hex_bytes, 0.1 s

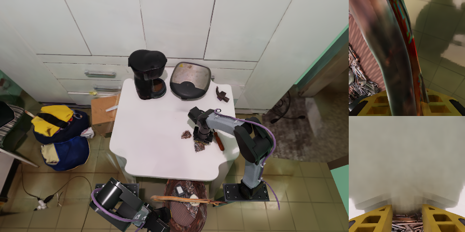R 157 959 381, 2 100 -5, 95 -4 -31, 25. L -29 1050 25, 44 89 11, -87 46 -18, 13. Camera 972, 1 87 49, 100 -1 0

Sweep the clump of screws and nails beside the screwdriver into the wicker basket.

75680D80B7F98027F4BE4800800800800800800FFF
